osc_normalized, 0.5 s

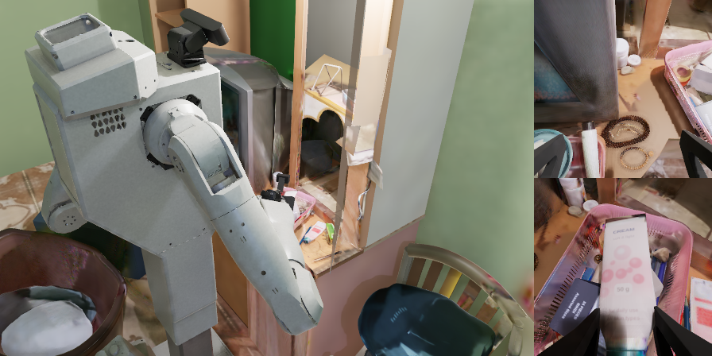R 428 20 106, 63 45 -63, 59 -80 2, 40. L 360 239 175, 79 -2 -61, -1 -100 1, 89. Camera -426 -1042 1155, 49 67 -56, 81 -59 0

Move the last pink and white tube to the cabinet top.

[-0.091, -0.502, -0.062, 0.261, 0.146, -0.345, 0.21, 0.000, 0.000, 0.000, 0.000, 0.000, 0.000, -0.98]
